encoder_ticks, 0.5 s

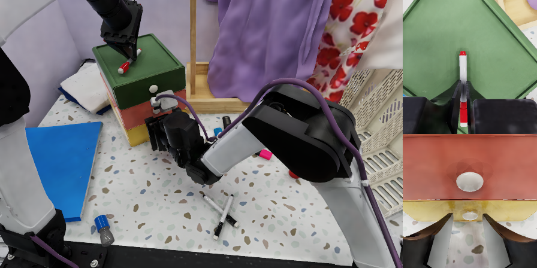R joints 58 133 69 52 23 4, 360 160 53, 81 56 -18, 57 -82 -1, 45. L joints -11 106 111 -61 0 0, 434 221 242, 54 -11 -83, -19 -98 0, 8. Camera -111 8 568, 66 4 -75, 8 -100 2
2711,3559,2838,2645,2315,2097,45,1921,3258,3316,1351,2048,2053,8

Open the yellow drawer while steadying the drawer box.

2710,3559,2834,2653,2314,2093,0,1922,3265,3315,1341,2051,2053,0
